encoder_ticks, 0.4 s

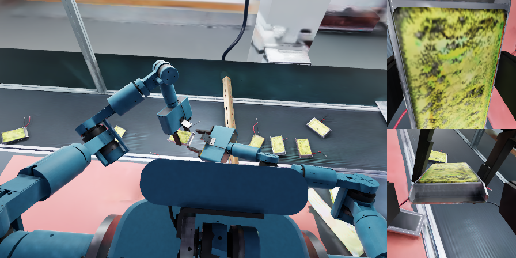R joints 150 -75 2 102 14 -33 -146, 491 46 219, 44 82 -37, 89 -36 28, 71. L joints -149 -98 141 -65 -62 104 60, 518 96 194, -24 -26 -94, -87 49 8, 58. Camera -63 23 953, 64 3 -77, 7 -100 2
3751,1191,2075,3205,2209,1676,382,71,356,934,3649,1308,1345,3231,2731,58

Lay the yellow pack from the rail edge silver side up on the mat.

3750,1161,2070,3155,2205,1696,382,46,356,934,3649,1308,1346,3231,2730,47
